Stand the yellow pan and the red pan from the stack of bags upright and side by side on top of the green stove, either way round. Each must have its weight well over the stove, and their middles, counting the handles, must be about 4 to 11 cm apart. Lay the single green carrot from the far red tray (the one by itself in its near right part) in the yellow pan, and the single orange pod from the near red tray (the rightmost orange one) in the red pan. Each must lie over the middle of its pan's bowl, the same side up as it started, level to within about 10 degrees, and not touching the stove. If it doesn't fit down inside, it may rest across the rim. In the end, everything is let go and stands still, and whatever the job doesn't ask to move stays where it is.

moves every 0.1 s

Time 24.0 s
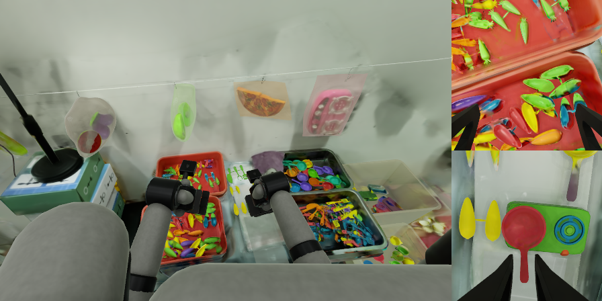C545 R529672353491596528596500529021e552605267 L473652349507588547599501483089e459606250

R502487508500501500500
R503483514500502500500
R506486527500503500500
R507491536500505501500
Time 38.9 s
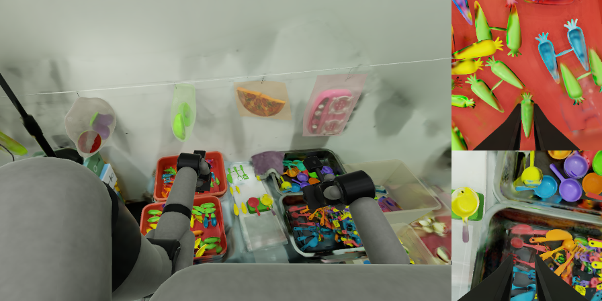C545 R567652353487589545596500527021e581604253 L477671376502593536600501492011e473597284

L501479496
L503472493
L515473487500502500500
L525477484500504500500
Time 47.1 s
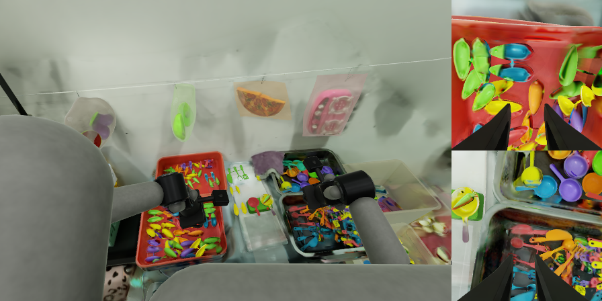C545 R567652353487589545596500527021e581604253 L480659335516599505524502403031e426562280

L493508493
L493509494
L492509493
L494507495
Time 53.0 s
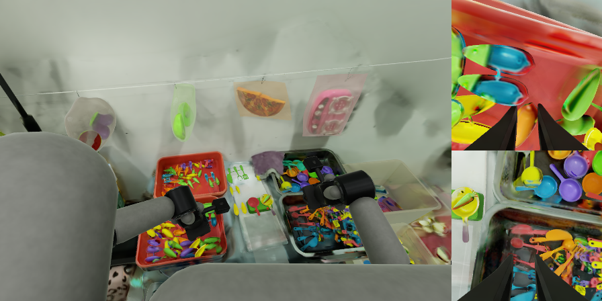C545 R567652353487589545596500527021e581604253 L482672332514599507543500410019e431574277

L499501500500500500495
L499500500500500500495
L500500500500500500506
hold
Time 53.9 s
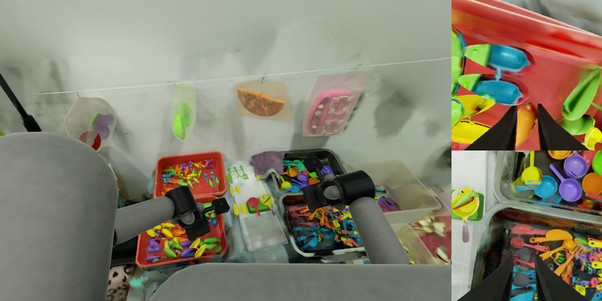C545 R567652353487589545596500527021e581604253 L482672332514599507543500410019e431574277

L504496500
L507493501
L509491502
L510480505
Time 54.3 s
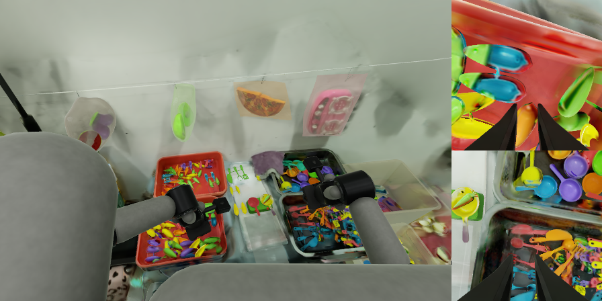C545 R567652353487589545596500527021e581604253 L483670332513599506543500410019e431574278

L512470508
L517466515501497499500
L518470517500493500500
L528482521500488499500
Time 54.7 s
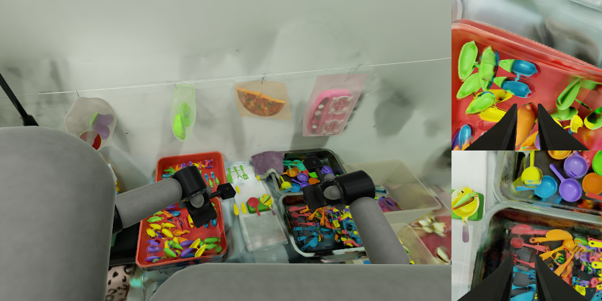C545 R567652353487589545596500527021e581604253 L487659338511599508550501413019e434574281

L537492521501486498500
L529498513500490498500
L528504506498490498500
L529503514499486499500
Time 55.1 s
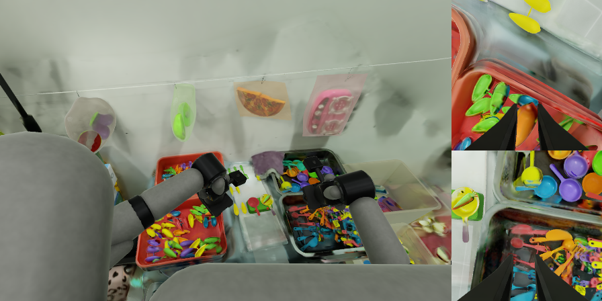C545 R567652353487589545596500527021e581604253 L497658345510599511564502423019e445583283

L528501513500489498500
L533499513500489497500
L529501517499485500500e544516507
L526500513500489499500e535510507
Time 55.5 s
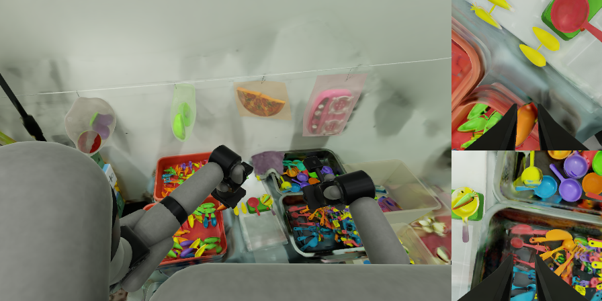C545 R567652353487589545596500527021e581604253 L506659352507599513578503437019e460591285

L534498512500490497500
L532500517500486498500
L527500513499489499500
L529501510499492498500
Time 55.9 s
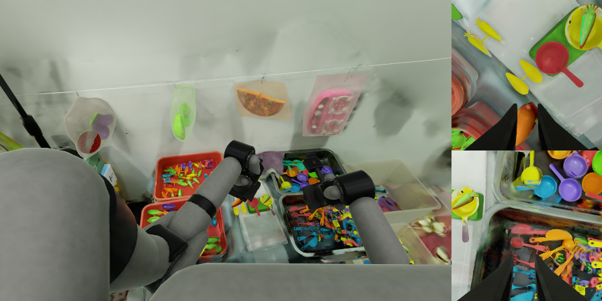C545 R567652353487589545596500527021e581604253 L515659356507599514586501449019e474594287

L523504513500491499500
L522505512501493499500
L522504509501497498500
L515505508e520495504
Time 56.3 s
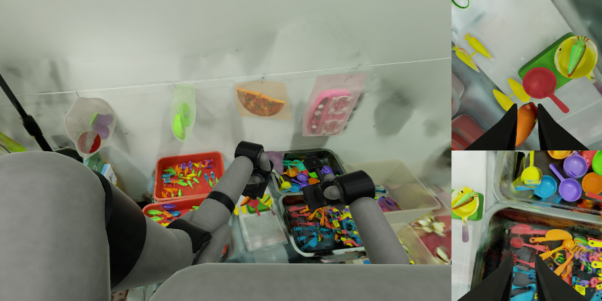C545 R567652353487589545596500527021e581604253 L521663360505599515590502457018e485592289

L510506507500499500500e517496504
L513504506
L512503504
L506500505
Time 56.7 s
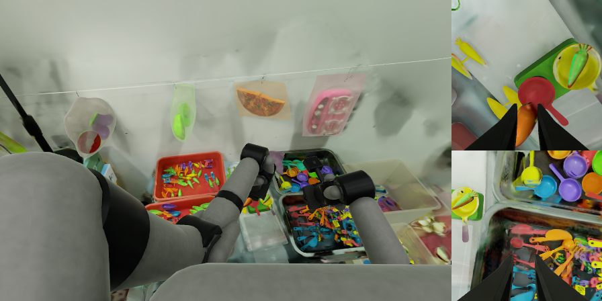C545 R567652353487589545596500527021e581604253 L524666361504599514591502458018e490591290

L506499507
L508501506
L508502505e510496503
L507500505e509498501
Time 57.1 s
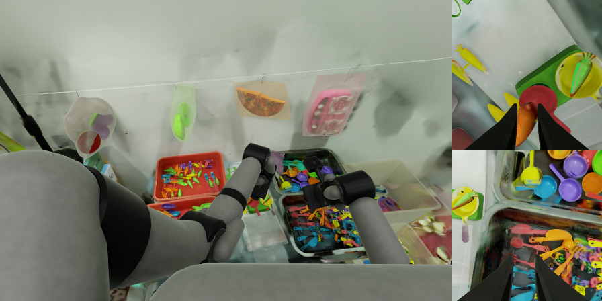C545 R567652353487589545596500527021e581604253 L524667363504599515591503458018e491589292

L507497503
L506499500
L504499500
L503498501
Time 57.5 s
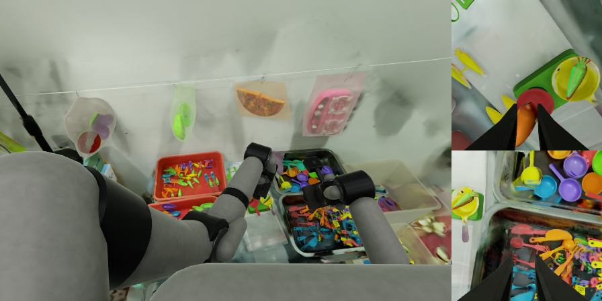C545 R567652353487589545596500527021e581604253 L525667363505599515591502458018e492589292

L503498502
L503498501
L502498501
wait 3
L503502501
L505504502
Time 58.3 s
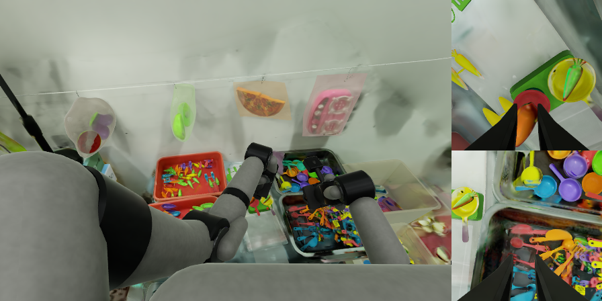C545 R567652353487589545596500527021e581604253 L527668363506599514591501458018e493588292

L506505503
L504504505
L505503505
L504503504
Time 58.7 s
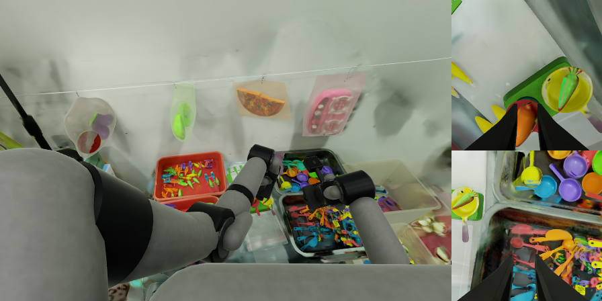C545 R567652353487589545596500527021e581604253 L529670364506599514591501458018e495586294

L503502503
L501502503
L500501502
L499500502
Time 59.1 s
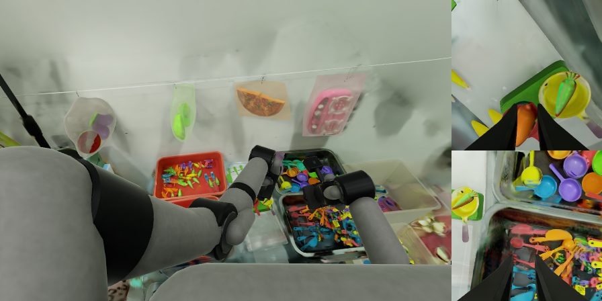C545 R567652353487589545596500527021e581604253 L529671364506599514591501458018e496584296

L499499502
L499499502
L499499502
L499499502
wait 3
L500500500500499500514
L500500500500499500509
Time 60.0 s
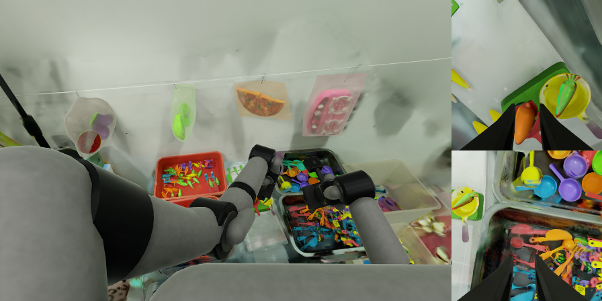C545 R567652353487589545596500527021e581604253 L529671365506599514591501459025e496584296

hold
hold
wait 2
L500497500
L500493500
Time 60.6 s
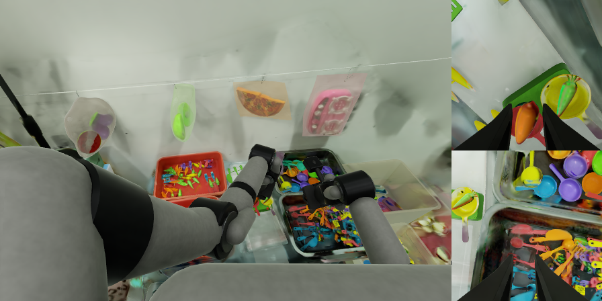C545 R567652353487589545596500527021e581604253 L529670365505599515591501459028e496584296

L499482498
L499475494
L497472490499500500520
L495473488499500500520
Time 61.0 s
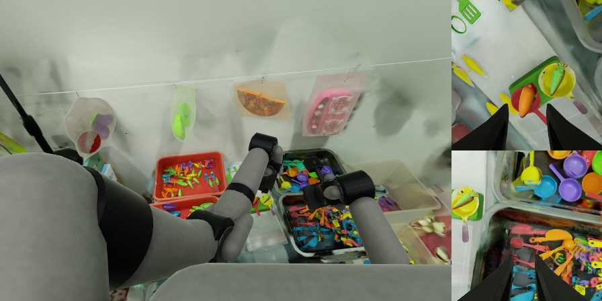C545 R567652353487589545596500527021e581604253 L529658364505599516591501459040e495589291

L496480489499500500515
L497488491
L498496493
L500501494
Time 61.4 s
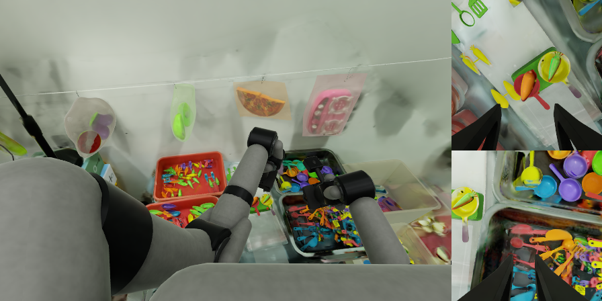C545 R567652353487589545596500527021e581604253 L528653363505599516592502460049e494591289

L500502497
L501502497
L501501497
L501501498
L501501498
hold
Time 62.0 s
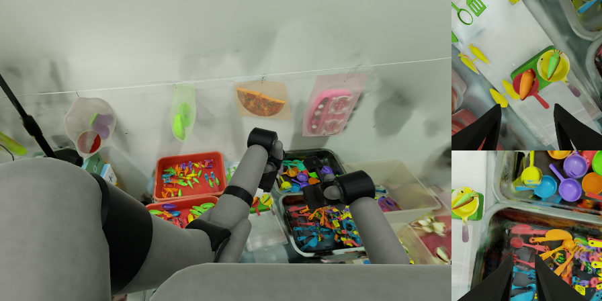C545 R567652353487589545596500527021e581604253 L528653362505599515591501460049e494591289

hold
hold
hold
hold
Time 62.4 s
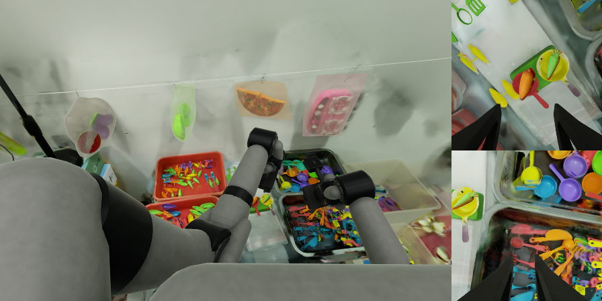C545 R567652353487589545596500527021e581604253 L528653362505599515591501460049e494591289

hold
hold
hold
hold
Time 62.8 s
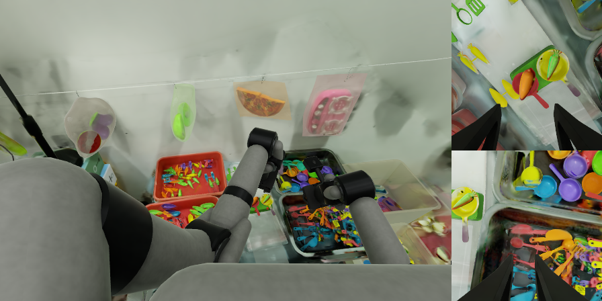C545 R567652353487589545596500527021e581604253 L528653362505599515591501459049e494591289

hold
hold
hold
hold
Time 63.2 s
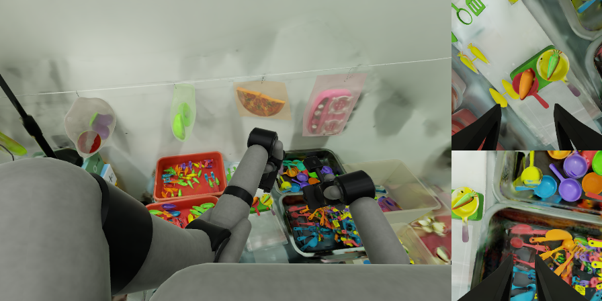C545 R567652353487589545596500527021e581604253 L528653362505599515591501459049e494591289

done
